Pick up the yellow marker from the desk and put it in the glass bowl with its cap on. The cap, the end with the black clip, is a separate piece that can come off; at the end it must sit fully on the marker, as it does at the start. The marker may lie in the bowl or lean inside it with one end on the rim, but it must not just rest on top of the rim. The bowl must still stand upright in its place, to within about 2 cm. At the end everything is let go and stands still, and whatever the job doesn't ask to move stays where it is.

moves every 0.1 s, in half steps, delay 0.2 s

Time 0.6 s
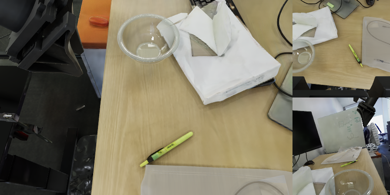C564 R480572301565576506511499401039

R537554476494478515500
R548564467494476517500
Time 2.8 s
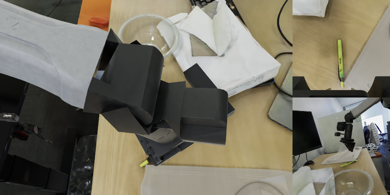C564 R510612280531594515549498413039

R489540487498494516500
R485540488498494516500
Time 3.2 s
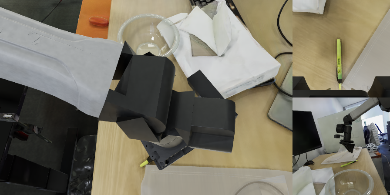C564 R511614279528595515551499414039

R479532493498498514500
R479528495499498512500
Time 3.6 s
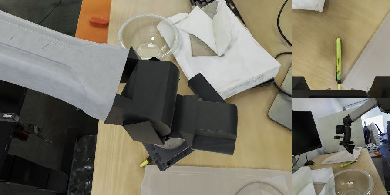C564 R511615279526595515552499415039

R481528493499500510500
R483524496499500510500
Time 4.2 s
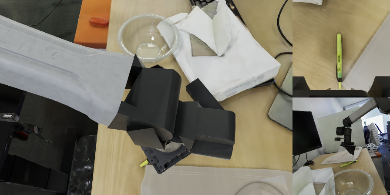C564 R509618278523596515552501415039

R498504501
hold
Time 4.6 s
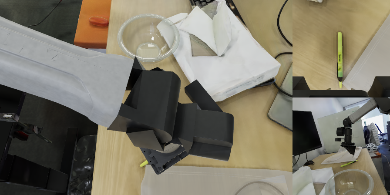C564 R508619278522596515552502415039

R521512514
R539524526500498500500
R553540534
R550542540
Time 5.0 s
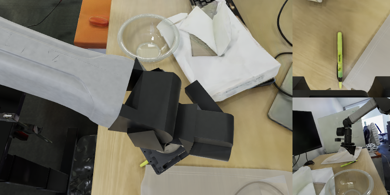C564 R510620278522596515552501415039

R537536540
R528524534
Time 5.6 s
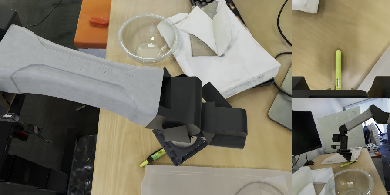C564 R518630283521597515554501416039

R513516514
R511514515
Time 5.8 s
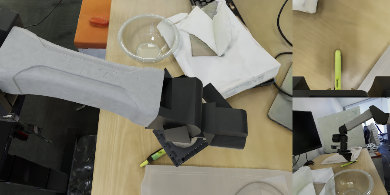C564 R518631283521597515553502415039

R511506515
R511504513
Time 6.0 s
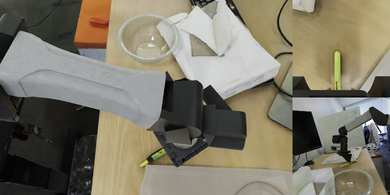C564 R518633283520597515553502415039

R513506514
R514508512
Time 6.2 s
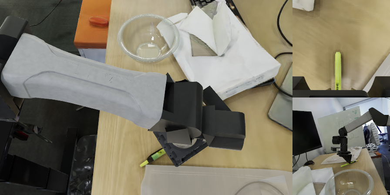C564 R518634284520597515553502415039

R512506511501500496494
R512502511501500496494
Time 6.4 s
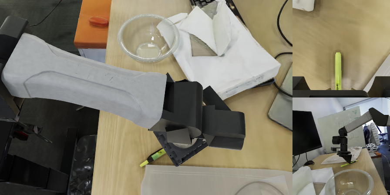C564 R518634284520597515553502415039

R512500511
R512500511
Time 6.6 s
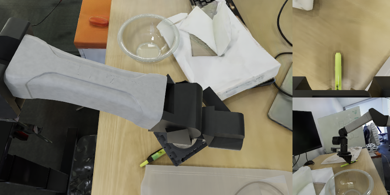C564 R519635284520597515553502415029

R510500511
R510500511
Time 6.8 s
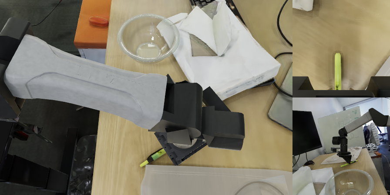C564 R519635284520597515553502415033

R508498508
R505500505500502498493
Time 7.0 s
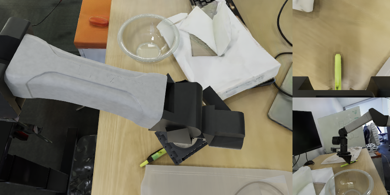C564 R519635284521597515553502416033

R504496501500502498493
R502496500
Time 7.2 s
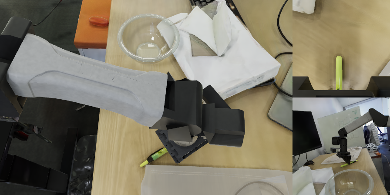C564 R520635285521597515553502415029

R500496500
R498496500
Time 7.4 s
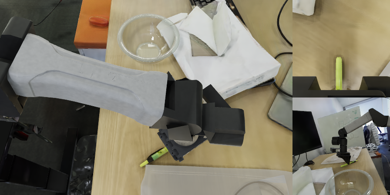C564 R520635285522596515553501415027

R498496500
R498496500
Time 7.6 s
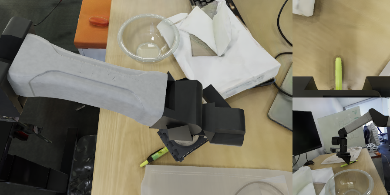C564 R520635285522596515553501415027

R498496500500500500473
R498496500500500500473
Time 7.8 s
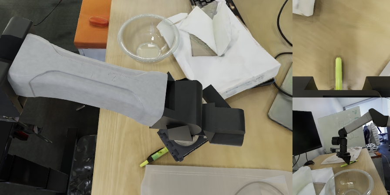C564 R520635285522596515553501415027

R498496500500500500487
R500494498500500500491
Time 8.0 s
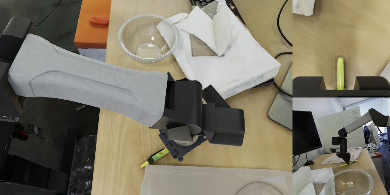C564 R520635285522596515553502415009

R499494498500500500491
R500494498500500500491
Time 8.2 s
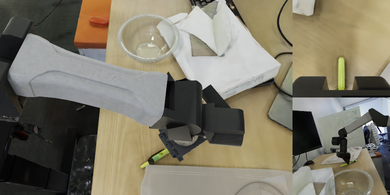C564 R520635285521596515553502415009

R500494498
R500494498
R500494498
R500494498
R502496499
R504496499
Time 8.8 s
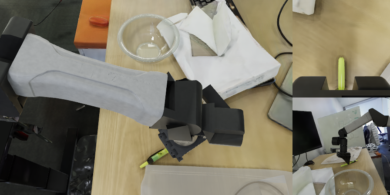C564 R519635285521597515553502415009

R506496501
R504496499
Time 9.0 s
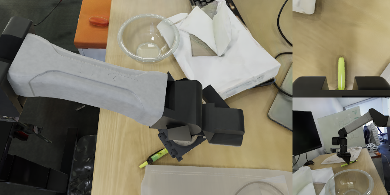C564 R519635285521597515553502415009

R504496499
hold
hold
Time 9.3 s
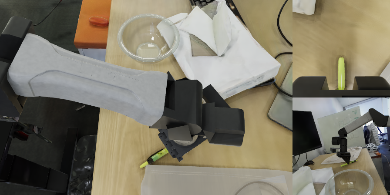C564 R519635285521597515553502415009

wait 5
R502472509
R500448516
R498408531504500491491
R496378548508500485491
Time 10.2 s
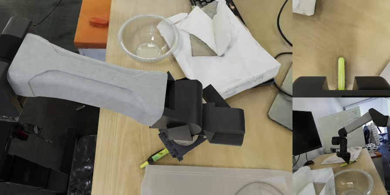C564 R520634285521596515553502415009

R492362570513500481491
R503366583515500473491
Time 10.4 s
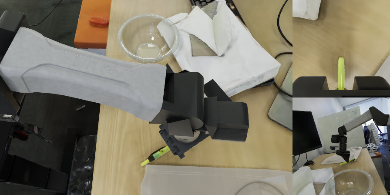C564 R518626287523596516553502415009

R501394599517500473491
R497420609518500478491
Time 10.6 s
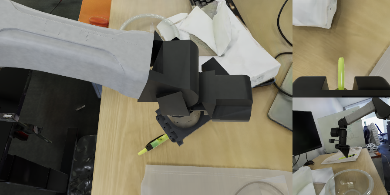C564 R519612293531593519553500415009

R497450607517502482491
R499466601517502484491
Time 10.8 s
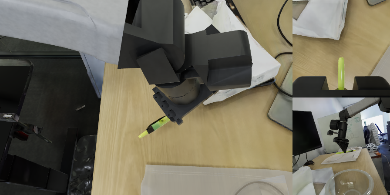C564 R518603301537590522554499416009

R500474591514504485491
R501480587514504485491
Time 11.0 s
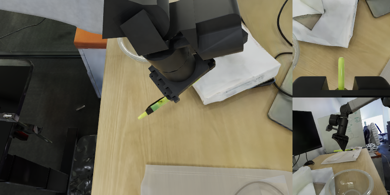C564 R518600309540588526555500416009

R502482589513504483491
R501486593513504483491
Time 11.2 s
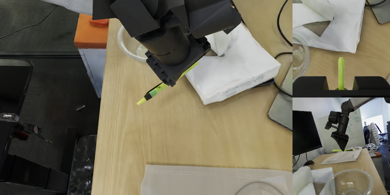C564 R517598316543586528554500416009

R500490595513504483491
R503494594513506483491
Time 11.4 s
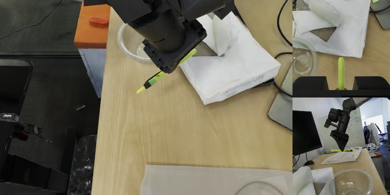C564 R516597323546583531555501416009

R504498588511506482491
R505500586511508480491
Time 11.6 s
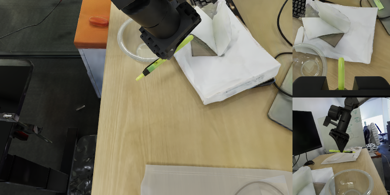C564 R516597332549580534555501417009

R505500586511508480491
R505498586511508480491
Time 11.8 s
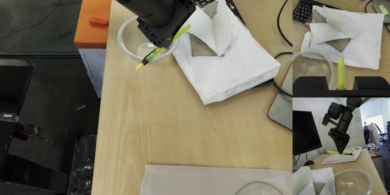C564 R515597339552577536555501417009

R507498584511508482491
R507500576508508484491
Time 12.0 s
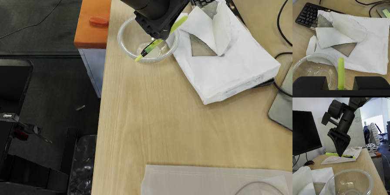C564 R514598346555574538555501417009

R506502564508508485491
R506506551505508489491
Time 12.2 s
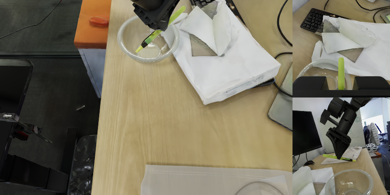C564 R514598354558571540556501417009

R504508532504508493491
R504514524501506496491
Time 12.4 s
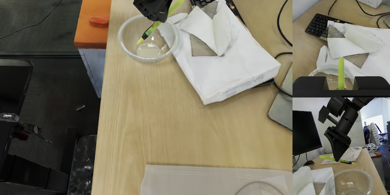C564 R514597359560569541555501417009

R501522519500506500491
R497528518
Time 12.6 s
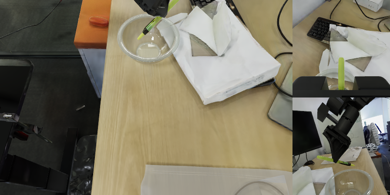C564 R515596361562566541555500416009

R496534517497504503491
R497538518497504503491
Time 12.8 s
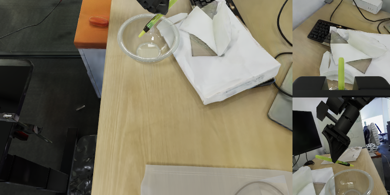C564 R515596363563566541554500416009

R498540516497504503491
R498544516497504505491
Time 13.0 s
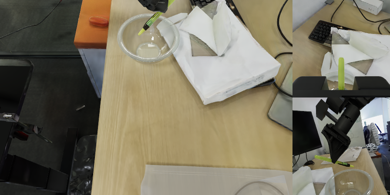C564 R515596364564565541554500416009

R499548512496504507491
R498548508496504507491
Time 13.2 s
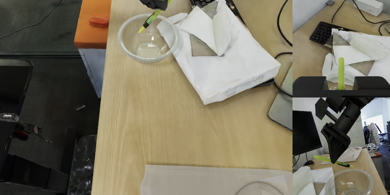C564 R515595365564564541554500416009

R499544504496504507491
R501538502497502505491
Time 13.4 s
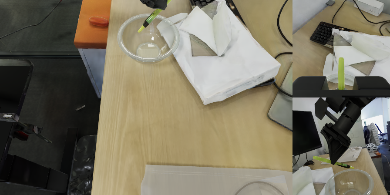C564 R514597366564565541554500416009

R501536502497502505491
R500536502497502505491
